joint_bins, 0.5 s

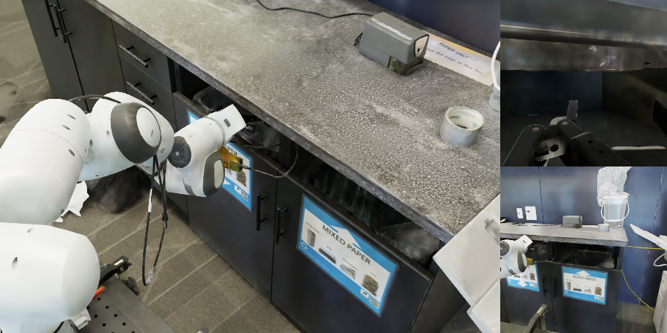R joints 42 91 -24 -67 23 222 14, 772 337 -131, 91 26 -32, -28 96 -1, 76. Camera -28 -452 752, 51 50 -70, 70 -72 0

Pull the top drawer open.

128 127 128 127 129 127 127 255
